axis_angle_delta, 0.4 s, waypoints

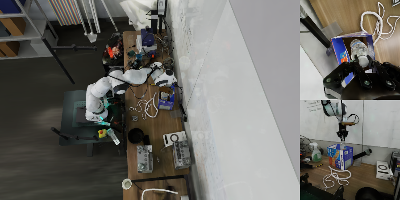R 661 152 320, -2 1 -100, -93 37 2, 30. Camera 450 -806 2053, 2 45 -89, 100 -7 -1

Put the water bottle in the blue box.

position: 1.0 -0.4 -8.6; rotation: -0.67 -0.64 -0.38 1.5; gripper: 0.0
